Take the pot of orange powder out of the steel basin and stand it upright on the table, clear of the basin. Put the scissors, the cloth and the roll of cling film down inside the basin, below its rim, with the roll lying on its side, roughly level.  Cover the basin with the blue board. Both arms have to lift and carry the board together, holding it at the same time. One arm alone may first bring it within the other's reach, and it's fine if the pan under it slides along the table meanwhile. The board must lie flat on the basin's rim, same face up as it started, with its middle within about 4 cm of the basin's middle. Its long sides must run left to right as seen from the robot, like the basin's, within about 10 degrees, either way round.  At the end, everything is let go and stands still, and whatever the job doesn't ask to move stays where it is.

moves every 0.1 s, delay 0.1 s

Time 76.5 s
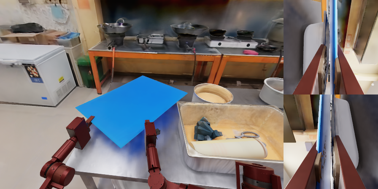C535 R509628376493504600501600496006e579610278 L435629385528503596499400503006e406637244 E500534

R500460500501499501495 L500459500
R500466500 L500466500
R501475501 L500475500
R500487500 L500487500
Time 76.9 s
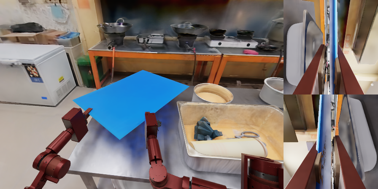C535 R509614376492504600501600496006e582608281 L435615385528503596500400503006e405636247 E500534

R500495500 L500495500
R500498500 L501498500
R500497500
R500497500 L500498500
R500498500 L500498500
R500498500 L500498500
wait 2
R500485500 L500485500
R500471500 L500471500
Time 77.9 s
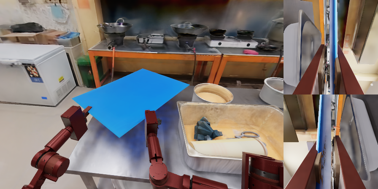C535 R509610376492504600501600496006e582606282 L435611385528503596499400504006e405635249 E500534

R504463496501501500495 L504463500501501500494
R507461493501503500495 L509461500501502500494
R518473483500506501495 L522473501500506500494
R529487472500509500495 L535486502500510500494
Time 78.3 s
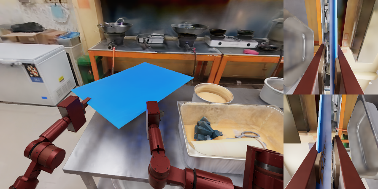C535 R512597373496503600501600497006e583604284 L439598385531502595499400503006e403632254 E500534

R535496464500512500495 L544494502500513501494
R536498458500514500495 L549496501501515500494
R530499453500514500495 L548497498501515500494
R524499449500514500495 L546498494500515501494
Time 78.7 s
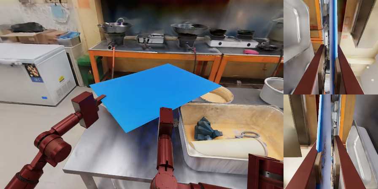C535 R528595357516503599500600497006e585609280 L459596385550502586500400503006e399627262 E500534

R527500451500513500495 L548498491500515500494
R530501454501512500495 L552499489501513500495
R533501459501511500495 L554500489501512501494e513489514
R533501463500510500495 L555500489501511500494
